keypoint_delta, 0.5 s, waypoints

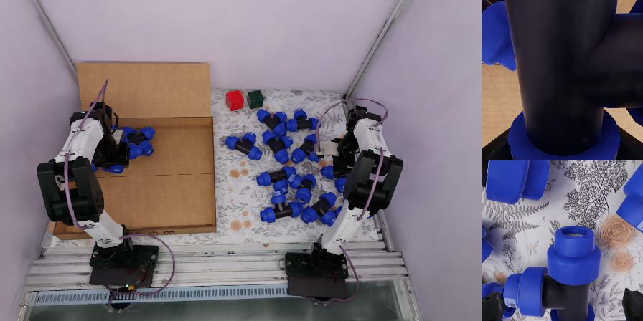R 405 890 507, -1 100 -3, 11 3 99, 80. L -350 880 468, -2 100 0, 99 2 12, 55. Camera 989, 6 87 50, 100 -7 0

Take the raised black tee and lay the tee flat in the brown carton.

R502544502502504513500497504 L501549501487499498515500504
